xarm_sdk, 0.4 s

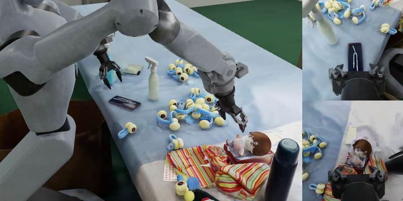R 640 -132 195, 37 16 -91, 40 -92 0, 89. L 248 407 98, 34 -31 -89, -66 -75 1, 89. Camera 215 -959 854, 13 84 -53, 99 -16 0
right.set_servo_cartesian([640.3, -132.4, 195.3, 180.0, -24.1, 23.5])
right.set_gripper_position(843)
left.set_servo_cartesian([248.1, 407.2, 97.9, 179.2, -27.2, -41.2])
left.set_gripper_position(840)

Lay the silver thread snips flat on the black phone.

right.set_servo_cartesian([640.3, -132.4, 195.4, 179.9, -24.1, 23.5])
right.set_gripper_position(850)
left.set_servo_cartesian([243.4, 413.4, 115.1, 179.6, -27.1, -41.3])
left.set_gripper_position(846)
